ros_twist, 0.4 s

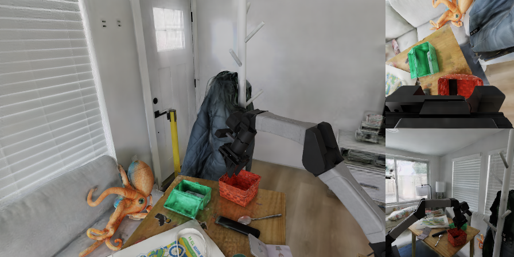R 493 -166 111, 45 12 -88, -23 -94 -25, 43. Camera 215 578 623, 49 -79 -36, -86 -50 -6

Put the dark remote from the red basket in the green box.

twist: {linear: {x: -0.009, y: 0.013, z: -0.103}, angular: {x: 0.05, y: 0.01, z: 0.08}}
gripper: {position: 0.044}
